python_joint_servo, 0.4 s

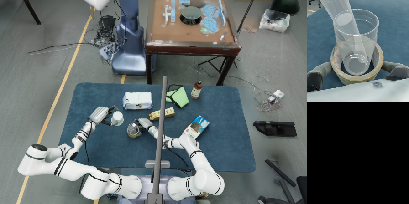R joints 81 -123 11 -41 -45 32 18, 417 146 36, -31 75 -59, 92 38 0, 84, tips -6 79 140, -10 150 145, -19 82 91, -37 86 78, -52 84 64. L joints -25 -36 -10 -116 91 64 -25, 367 232 349, 12 -74 -66, 98 -1 19, 59, tips -34 84 131, -33 133 157, -7 83 92, 3 93 75, 22 93 73. Camera -99 -2 1331, 51 1 -86, 2 -100 0
right.servo_j([1.408, -2.152, 0.197, -0.710, -0.785, 0.557, 0.310])
right.gripper.move(0.084)
right.move_thumb(-0.006, 0.079, 0.140)
right.move_index(-0.010, 0.150, 0.145)
right.move_middle(-0.019, 0.082, 0.091)
right.move_ring(-0.037, 0.086, 0.078)
right.move_little(-0.052, 0.084, 0.064)
left.servo_j([-0.433, -0.626, -0.180, -2.019, 1.590, 1.114, -0.434])
left.gripper.move(0.059)
left.move_thumb(-0.034, 0.084, 0.131)
left.move_index(-0.033, 0.133, 0.157)
left.move_middle(-0.007, 0.083, 0.092)
left.move_ring(0.003, 0.093, 0.075)
left.move_little(0.022, 0.093, 0.073)

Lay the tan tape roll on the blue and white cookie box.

right.servo_j([1.410, -2.127, 0.204, -0.761, -0.751, 0.570, 0.269])
right.gripper.move(0.062)
left.gripper.move(0.057)
left.move_thumb(-0.034, 0.083, 0.131)
